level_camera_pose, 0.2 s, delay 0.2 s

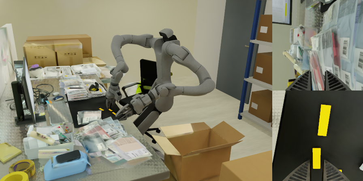R -217 814 1819, -22 94 26, -77 0 -64, 22. L -115 705 1431, -85 44 -31, 39 90 21, 24. Base. Camera 841, 0 34 94, 100 0 0
R446703705478594526423500436022 L471676608415544469539590521024 B500500500

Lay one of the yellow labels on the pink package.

R446705705479594527423500437020 L471676608415544469539590521026
